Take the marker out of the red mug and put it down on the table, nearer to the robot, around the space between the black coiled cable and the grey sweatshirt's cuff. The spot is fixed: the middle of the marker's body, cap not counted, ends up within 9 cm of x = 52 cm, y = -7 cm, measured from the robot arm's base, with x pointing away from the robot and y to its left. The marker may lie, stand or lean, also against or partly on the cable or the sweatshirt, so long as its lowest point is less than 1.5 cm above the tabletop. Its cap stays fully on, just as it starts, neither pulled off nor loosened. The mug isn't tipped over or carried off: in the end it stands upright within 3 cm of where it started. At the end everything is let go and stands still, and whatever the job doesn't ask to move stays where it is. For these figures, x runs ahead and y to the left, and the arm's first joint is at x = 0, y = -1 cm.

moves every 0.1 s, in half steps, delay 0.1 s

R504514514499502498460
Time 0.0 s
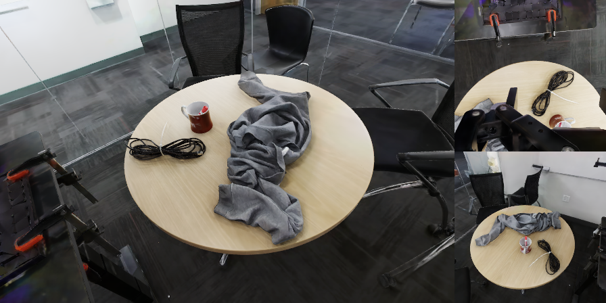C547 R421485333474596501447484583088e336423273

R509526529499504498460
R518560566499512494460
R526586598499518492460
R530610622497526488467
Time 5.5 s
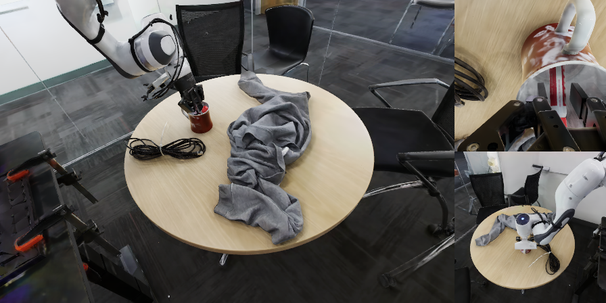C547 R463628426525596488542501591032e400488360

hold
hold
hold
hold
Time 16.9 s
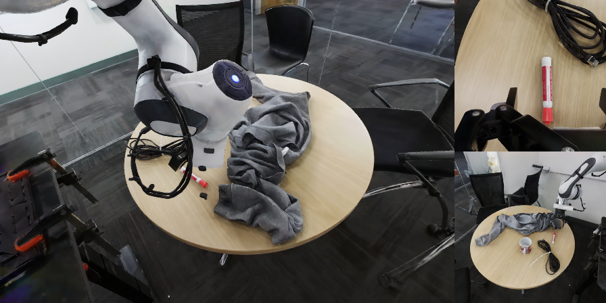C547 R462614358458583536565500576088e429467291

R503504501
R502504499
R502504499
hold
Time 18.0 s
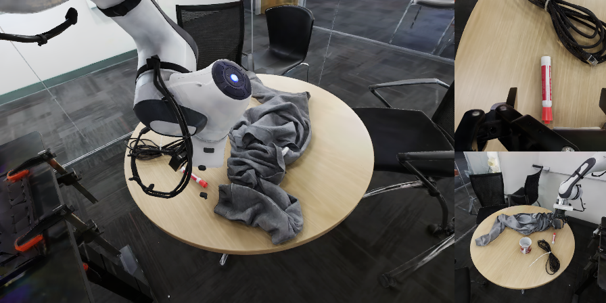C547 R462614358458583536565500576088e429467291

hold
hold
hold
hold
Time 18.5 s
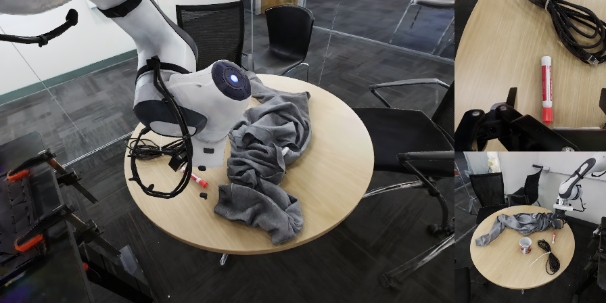C547 R462614358458583536565500576088e429467291

done
